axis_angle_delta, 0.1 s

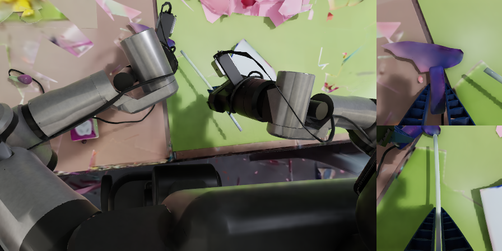R 295 -30 50, 32 24 -91, 59 -81 -1, 7. L 392 127 14, 43 -12 -90, -26 -96 0, 24. Camera 135 204 721, 9 -23 -97, -3 -97 23

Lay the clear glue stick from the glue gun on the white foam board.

right position: 0.2 -0.1 0.2; rotation: -0.28 -0.74 -0.61 0.4; gripper: 0.0
left position: 0.0 0.2 -0.1; rotation: 0.70 0.32 0.64 0.5; gripper: 0.0
